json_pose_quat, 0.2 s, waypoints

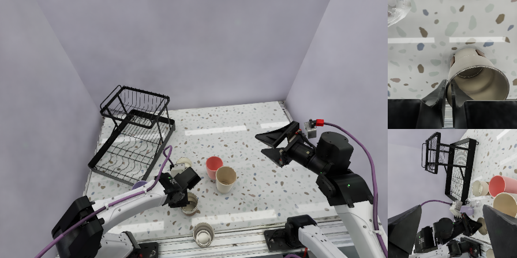R 235 -190 341, 84 47 -27, -6 -42 -91, 88. L 160 113 75, 34 -1 -94, 0 -100 1, 7. Camera -108 56 873, 63 -3 -78, -9 -100 -3
{"right": {"position": [0.235, -0.190, 0.341], "rotation": [0.460, -0.745, 0.283, -0.391], "gripper": 0.088}, "left": {"position": [0.160, 0.113, 0.075], "rotation": [0.004, 0.985, 0.002, 0.174], "gripper": 0.007}}

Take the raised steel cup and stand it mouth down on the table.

{"right": {"position": [0.236, -0.189, 0.343], "rotation": [0.467, -0.744, 0.281, -0.387]}, "left": {"position": [0.156, 0.119, 0.078], "rotation": [-0.009, 0.987, -0.004, 0.163], "gripper": 0.000}}
